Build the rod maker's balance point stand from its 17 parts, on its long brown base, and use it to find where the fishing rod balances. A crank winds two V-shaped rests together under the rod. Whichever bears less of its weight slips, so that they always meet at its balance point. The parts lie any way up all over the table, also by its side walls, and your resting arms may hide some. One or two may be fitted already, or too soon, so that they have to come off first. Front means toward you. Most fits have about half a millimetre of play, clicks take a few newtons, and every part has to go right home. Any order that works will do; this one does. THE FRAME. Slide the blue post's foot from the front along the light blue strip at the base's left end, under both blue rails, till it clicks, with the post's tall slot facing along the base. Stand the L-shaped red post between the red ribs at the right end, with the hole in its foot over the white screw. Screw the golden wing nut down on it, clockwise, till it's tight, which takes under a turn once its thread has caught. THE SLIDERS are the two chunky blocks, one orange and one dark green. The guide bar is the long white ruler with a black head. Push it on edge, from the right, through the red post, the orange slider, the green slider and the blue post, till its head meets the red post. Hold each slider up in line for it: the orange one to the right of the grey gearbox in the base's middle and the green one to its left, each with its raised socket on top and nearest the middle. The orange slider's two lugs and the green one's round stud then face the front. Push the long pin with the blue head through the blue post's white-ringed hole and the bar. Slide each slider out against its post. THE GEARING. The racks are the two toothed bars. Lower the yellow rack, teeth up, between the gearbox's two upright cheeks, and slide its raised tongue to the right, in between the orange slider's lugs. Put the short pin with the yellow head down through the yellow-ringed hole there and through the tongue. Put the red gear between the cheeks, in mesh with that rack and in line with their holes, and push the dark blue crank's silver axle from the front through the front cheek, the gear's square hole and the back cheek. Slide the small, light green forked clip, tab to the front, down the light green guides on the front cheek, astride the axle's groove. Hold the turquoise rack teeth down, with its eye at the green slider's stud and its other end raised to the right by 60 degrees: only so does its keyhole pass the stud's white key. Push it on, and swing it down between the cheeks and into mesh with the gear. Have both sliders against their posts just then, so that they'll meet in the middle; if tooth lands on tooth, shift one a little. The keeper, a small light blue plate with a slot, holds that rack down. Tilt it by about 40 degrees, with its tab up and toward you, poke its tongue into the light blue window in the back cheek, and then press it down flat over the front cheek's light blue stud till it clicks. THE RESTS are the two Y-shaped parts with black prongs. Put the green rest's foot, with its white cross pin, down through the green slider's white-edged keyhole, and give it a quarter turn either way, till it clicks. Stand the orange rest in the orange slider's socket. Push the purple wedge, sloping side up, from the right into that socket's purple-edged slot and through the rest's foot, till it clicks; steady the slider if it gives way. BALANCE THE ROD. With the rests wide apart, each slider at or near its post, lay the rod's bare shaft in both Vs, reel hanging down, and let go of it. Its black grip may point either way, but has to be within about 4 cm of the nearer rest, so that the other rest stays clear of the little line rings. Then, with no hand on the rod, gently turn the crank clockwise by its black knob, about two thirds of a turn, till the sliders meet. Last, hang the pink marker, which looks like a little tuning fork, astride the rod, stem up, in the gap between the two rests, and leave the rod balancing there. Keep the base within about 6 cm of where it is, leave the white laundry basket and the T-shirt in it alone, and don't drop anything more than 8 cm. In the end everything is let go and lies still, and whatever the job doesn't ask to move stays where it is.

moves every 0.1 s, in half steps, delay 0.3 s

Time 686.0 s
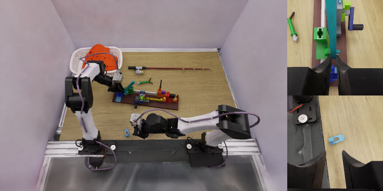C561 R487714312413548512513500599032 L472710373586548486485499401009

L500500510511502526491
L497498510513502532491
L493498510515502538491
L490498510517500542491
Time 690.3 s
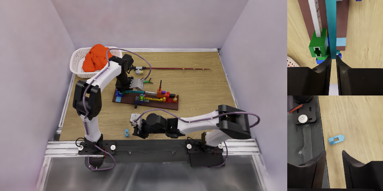C561 R487714312413548512513500599032 L469711373512599496484498401010

L498506497497500527491
L498506497498498521491
L496504498496498515491
L495504496495498511491
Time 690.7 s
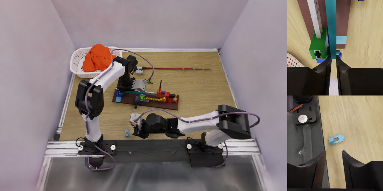C561 R487714312413548512513500599032 L470711373503600498485498401009

L496504498497500510491
L496504498497500510491
L496504498496500508491
L495504496497500507491
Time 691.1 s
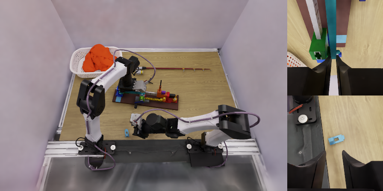C561 R487714312413548512513500599032 L470712373500600498486498401010

L495504496
L495504496
L495504496
L496504498
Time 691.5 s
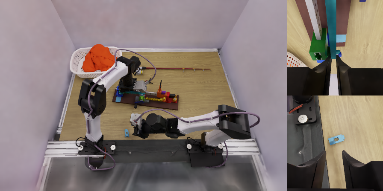C561 R487714312413548512513500599032 L470712373498600497486497401010

L496504498
L496504498
L499502498498500501514
L502502499500500500506
R505488507 L502502499500500500505
R510478510500500503500 L524500500500500486500
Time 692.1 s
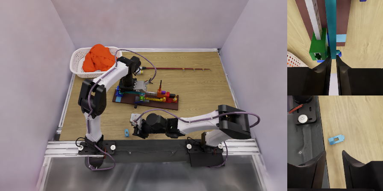C561 R487714312413548512513500599032 L470712373497600497486497401010

R529470531500502507500 L538498498499500478500
R548462550499504513500 L543498494497500475500
R545468542501502512500 L544500493497500475500
R558492537503500510500 L544500493496500473500
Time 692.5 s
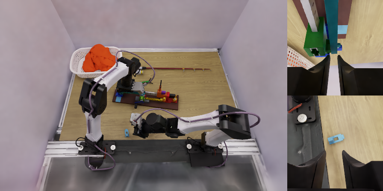C561 R487713314413548512514500599032 L464712374485599499486497401016

R565512530503496510500 L544500493497500475500
R575520533503496510500 L543500494497500475500
R576508541506500518500 L541498495498500477500
R569498535509498523500 L535498497498500480500
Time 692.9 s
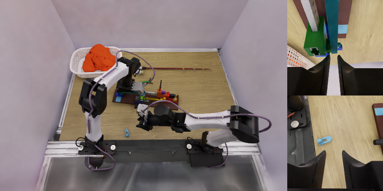C561 R495709322411543516518501598032 L464712374486599498486496401016

R549496517510494520500 L528496497498500484500
R535502507510492517500 L526496499498500484500
R522506499509492516500 L526496499498500484500
R515508494508492511500 L523496498500500486500
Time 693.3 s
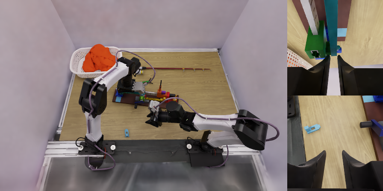C561 R507712330410538521523502597032 L466712374489599497487496401016

R511504495506496508500 L518498497500500490500
R503496493505496507500 L507498500
R503500493503496505500
R505504494
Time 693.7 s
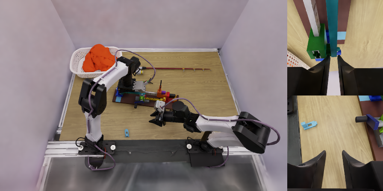C561 R510713331408533520521501598032 L468712373496600496487495401016

R507504493
R505506494 L498484501
R503502498 L498470501
L513446491506496505500
